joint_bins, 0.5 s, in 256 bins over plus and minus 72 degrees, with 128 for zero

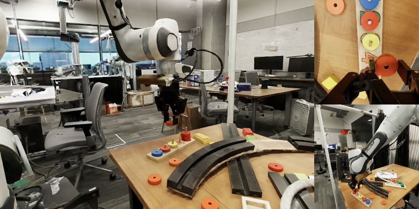R joints 20 17 0 -125 -3 143 18, 532 188 100, 1 -3 -100, -9 100 -3, 36. Camera 68 -301 305, 62 76 -21, 77 -64 -2

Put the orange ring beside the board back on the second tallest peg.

125 134 128 130 128 132 126 0
